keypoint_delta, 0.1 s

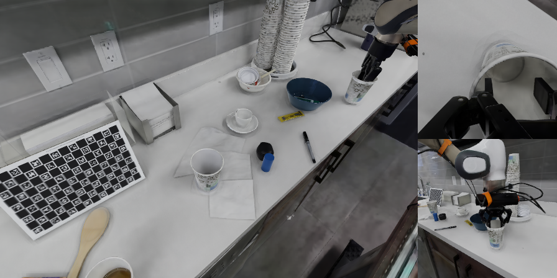R 614 484 758, -1 100 0, -33 0 -95, 49. Camera 581, 0 74 67, 100 -1 0

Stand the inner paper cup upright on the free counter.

R499506505498500495501500503
